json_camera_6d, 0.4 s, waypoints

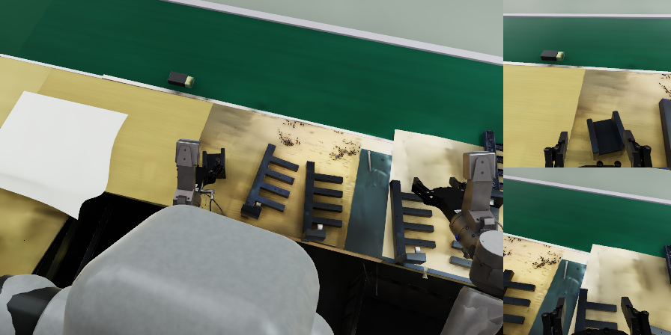R 391 32 911, -2 -47 88, 100 -1 1, 70. L -122 -16 1036, 10 -57 81, 99 11 -4, 70. Camera 1025, 0 -45 -89
{"right": {"position": [0.391, 0.032, 0.911], "rotation": [-0.006, -0.885, -0.466, 1.000, -0.014, 0.014], "gripper": 0.070}, "left": {"position": [-0.122, -0.016, 1.036], "rotation": [0.069, -0.812, -0.580, 0.993, 0.111, -0.039], "gripper": 0.070}}

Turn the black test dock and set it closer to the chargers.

{"right": {"position": [0.391, 0.032, 0.911], "rotation": [-0.006, -0.885, -0.466, 1.000, -0.014, 0.014], "gripper": 0.070}, "left": {"position": [-0.097, 0.038, 1.071], "rotation": [-0.010, -0.785, -0.619, 0.999, -0.031, 0.024], "gripper": 0.070}}
